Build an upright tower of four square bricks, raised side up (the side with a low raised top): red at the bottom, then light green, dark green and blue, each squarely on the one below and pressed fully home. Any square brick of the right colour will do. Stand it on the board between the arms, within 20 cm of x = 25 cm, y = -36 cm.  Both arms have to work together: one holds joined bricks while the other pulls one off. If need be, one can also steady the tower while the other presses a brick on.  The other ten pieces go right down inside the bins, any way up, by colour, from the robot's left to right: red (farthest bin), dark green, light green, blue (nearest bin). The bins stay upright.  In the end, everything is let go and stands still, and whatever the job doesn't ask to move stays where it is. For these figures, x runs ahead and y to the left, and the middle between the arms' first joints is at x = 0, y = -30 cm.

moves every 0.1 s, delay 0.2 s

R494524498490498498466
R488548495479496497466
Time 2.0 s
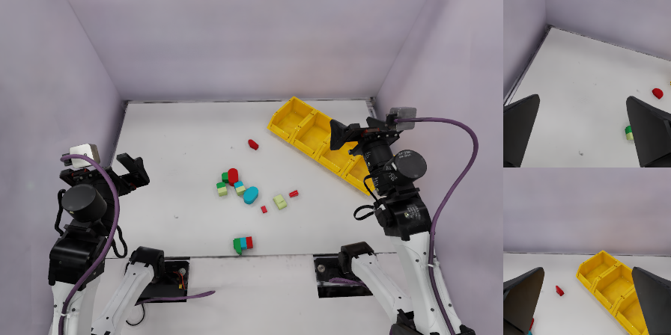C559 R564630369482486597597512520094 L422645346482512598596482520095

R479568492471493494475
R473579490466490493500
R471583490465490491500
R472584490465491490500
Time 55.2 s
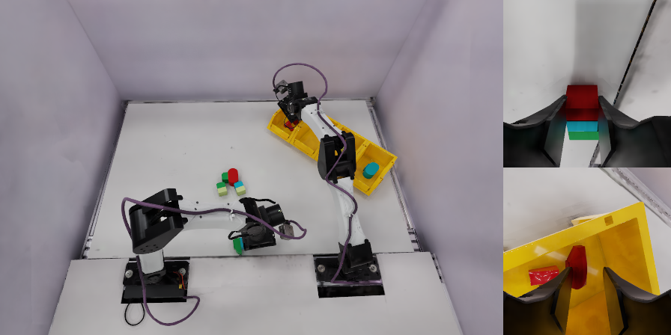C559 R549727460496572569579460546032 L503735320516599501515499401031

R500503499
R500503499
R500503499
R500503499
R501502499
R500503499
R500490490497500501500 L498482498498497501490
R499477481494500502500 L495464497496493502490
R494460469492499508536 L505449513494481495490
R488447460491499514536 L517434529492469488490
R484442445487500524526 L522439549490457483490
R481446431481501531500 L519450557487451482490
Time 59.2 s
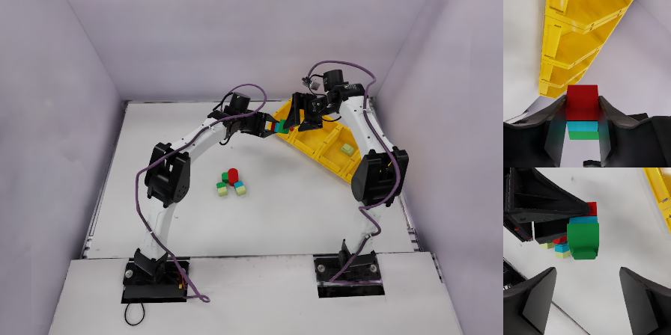C559 R536687407438572533578553532067 L524698417567561543517432571031

hold
hold
hold
R494505505501500501500
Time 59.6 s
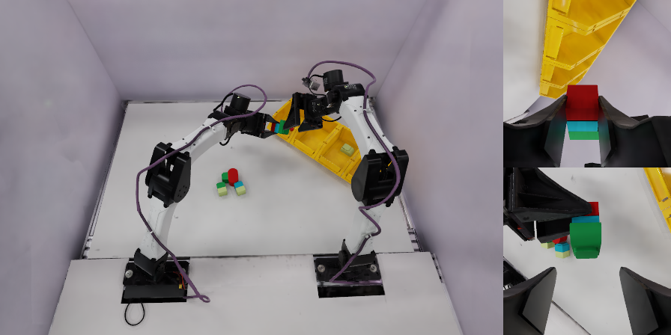C559 R536687407438572532578554531067 L524698417567561542518432571031

R488510509503500502500
R485513511503500502500
R484513513504500502500
R487510514503500501500
R489511514
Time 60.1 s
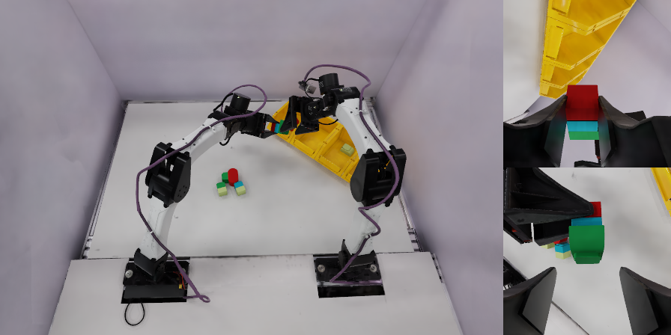C559 R533690407437571531578554532067 L524698417567561542518432571031

R494509512
R497505510
R500502509
R501501508
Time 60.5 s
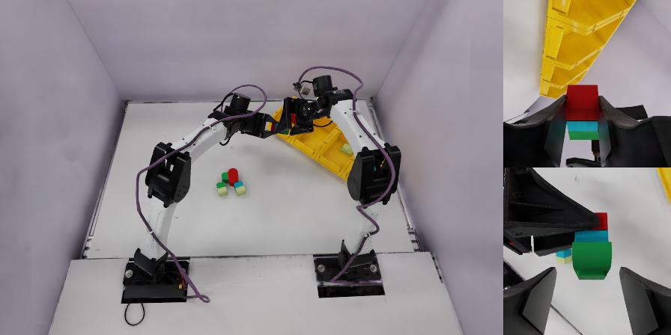C559 R530693408436571530577555533067 L524698417567561542518432571031

R501501508
R501501508
R501502507502501500460
R501502505501501500460
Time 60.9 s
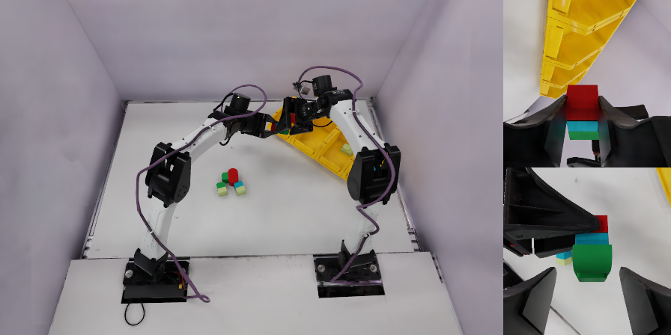C559 R530693409436570531577555533067 L524698417567561542518432571031

R501502504501501500460
R500500502500500500469
R500500501500500500470
R500500501500500500470
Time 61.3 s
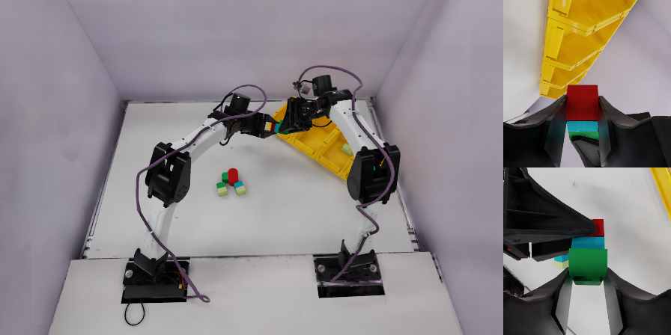C559 R530693410437570532577554533031 L524698417566562543517432571031

hold
R504497497
R508494494
R512491489
R514488484
R518484480
R522480478 L500498501
R519480480 L498498503
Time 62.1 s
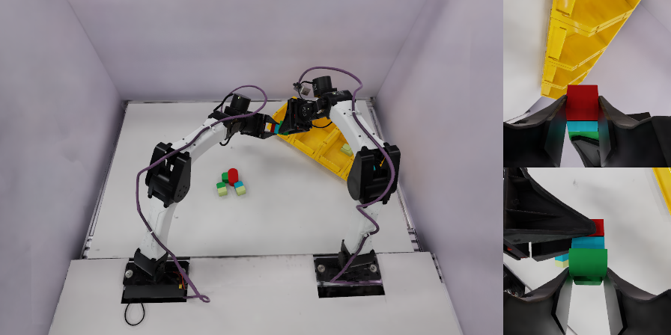C559 R531694408436570531577555532031 L525699416567562541519433572031

R516481483 L495499506
R513484486 L493501507501497501490
R511486486 L493501507501497501490
R508486486 L494501506
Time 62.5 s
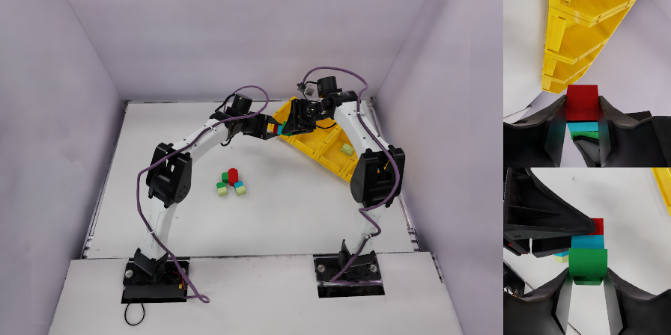C559 R533692407437570532577555532031 L526698415568561540519432571031

R506485487
R504486489 L505500495
R503490494 L507499494
R501497498 L506499495
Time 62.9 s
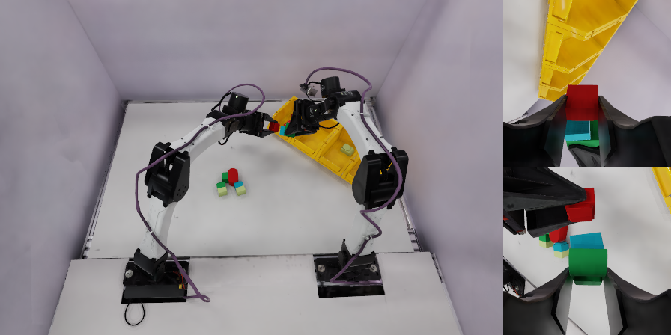C559 R535689404437571532578554532031 L522699418565562544517432571031

R499503500 L505497496
R499505501 L505498496
R498504502 L503498497
R498504502 L502498498
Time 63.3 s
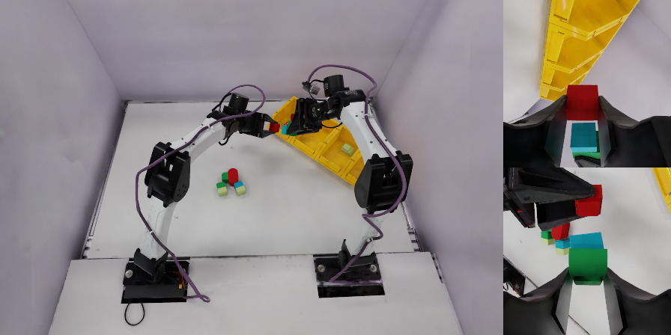C559 R536687403437571533578554533031 L523699418566562543517432571031

R498504502 L500498499
R499504502 L500497499
R499504502 L500497499
R499504502 L500497499
R499503502 L500497499
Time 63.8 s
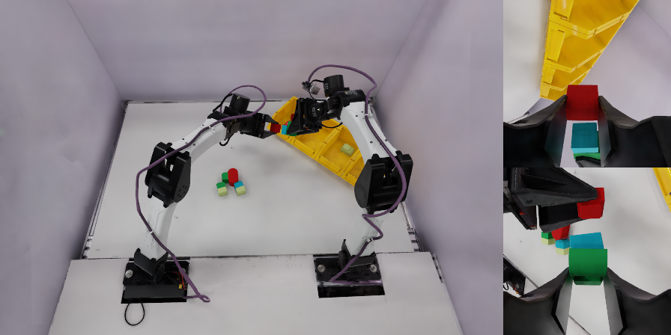C559 R536688403437570533577554533031 L524699417566562543517432571031

R499502501 L500498500
L500498500
L500498500
L499498500
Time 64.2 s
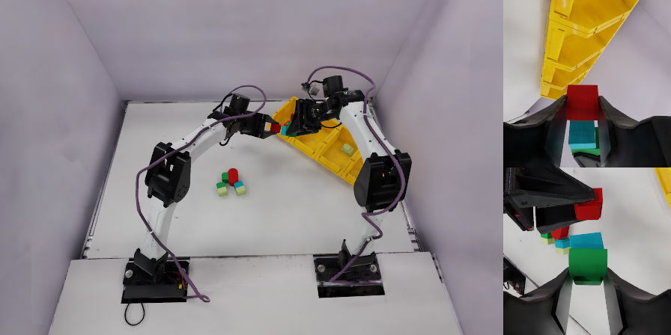C559 R536689403437571532577554533031 L524699417566562542517432571031

hold
hold
hold
hold
hold
